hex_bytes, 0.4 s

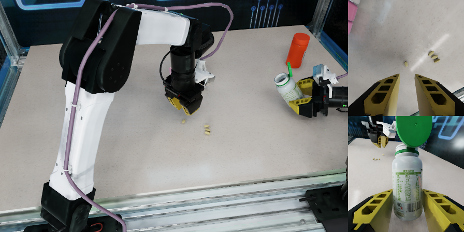R 337 568 655, -90 26 35, 31 -17 93, 49. L 23 565 603, 3 100 3, 72 0 -69, 29. Camera 620, 0 70 71, 100 1 0

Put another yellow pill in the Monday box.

8008008008008008009F77BC8069107FF7D572AAFE
